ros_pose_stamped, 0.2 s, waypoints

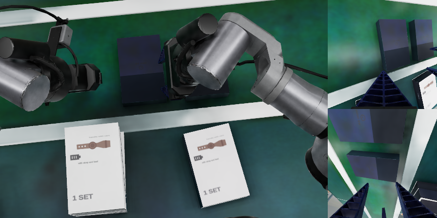R 488 -21 117, 23 27 -94, -97 1 -23, 58. L 492 128 117, 29 -42 -86, -14 -91 40, 0. Camera 139 16 1079, 27 -3 -96, -11 -99 0
right_pose: {position: {x: 0.4882, y: -0.0207, z: 0.1170}, orientation: {x: -0.702, y: 0.690, z: 0.012, w: 0.177}}
right_gripper: {position: 0.0575}
left_pose: {position: {x: 0.4916, y: 0.1278, z: 0.1170}, orientation: {x: 0.963, y: -0.036, z: 0.160, w: 0.214}}
left_gripper: {position: 0.0000}

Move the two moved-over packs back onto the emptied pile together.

right_pose: {position: {x: 0.4560, y: -0.0064, z: 0.1478}, orientation: {x: -0.708, y: 0.685, z: 0.017, w: 0.174}}
right_gripper: {position: 0.0571}
left_pose: {position: {x: 0.4576, y: 0.1403, z: 0.1479}, orientation: {x: 0.963, y: -0.039, z: 0.155, w: 0.215}}
